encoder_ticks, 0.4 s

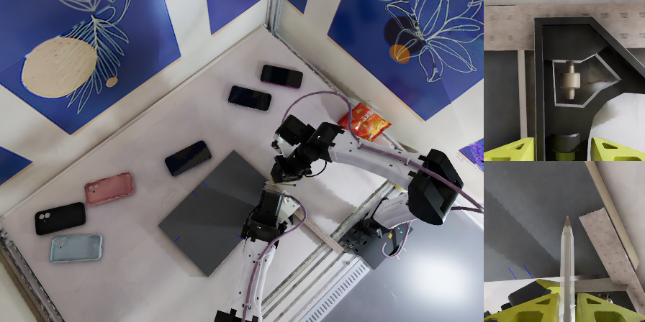R joints 11 91 61 -49 -30 39, 286 -165 97, 6 52 -85, -41 -77 -50, 7. L joints -58 116 79 -32 10 27, 217 -91 31, 3 -38 -93, -100 -8 0, 28. Camera 195 58 999, 22 -20 -96, -66 -75 0
2173,3084,2740,1490,1711,2494,7,1393,3371,2943,1684,2160,2357,28

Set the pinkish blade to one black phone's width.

2176,3098,2716,1541,1710,2498,0,1405,3377,2956,1679,2166,2371,0
